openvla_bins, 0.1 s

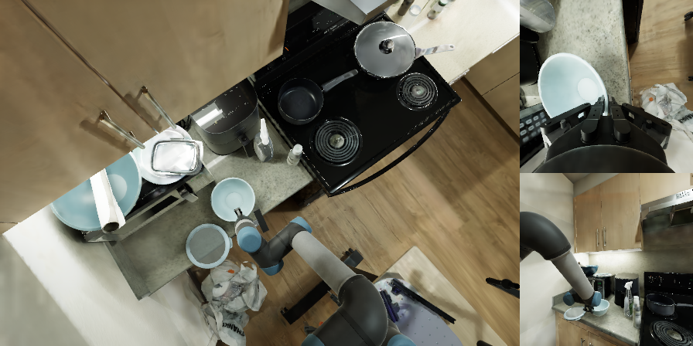R -76 187 1292, -15 -12 98, 41 90 17, 6. Camera 1371, 0 -19 -98

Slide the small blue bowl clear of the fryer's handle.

128 128 128 128 128 128 129
